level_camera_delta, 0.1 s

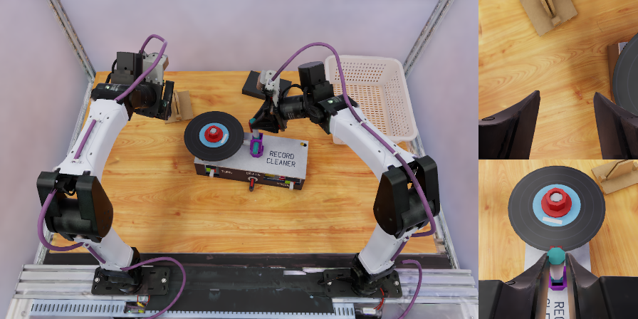R 40 739 540, -91 39 15, 17 1 99, 17. L -223 757 597, 21 74 64, 95 -1 -30, 58. Camera 974, 0 87 50, 100 0 0

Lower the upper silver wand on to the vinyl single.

R488515501495503479495 L500500500500500500501
